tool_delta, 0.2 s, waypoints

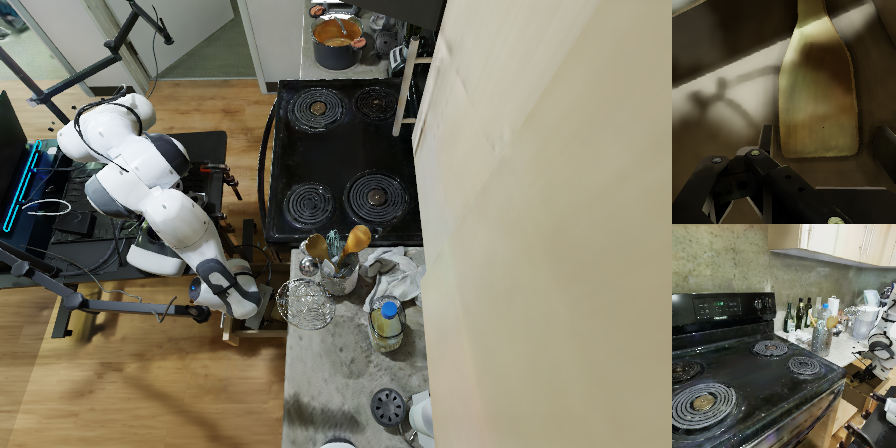R -235 1281 294, 51 86 2, -33 21 -92, 74. Camera 1117, -1 90 44, 100 1 0

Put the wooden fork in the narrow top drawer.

R498498499500500500500
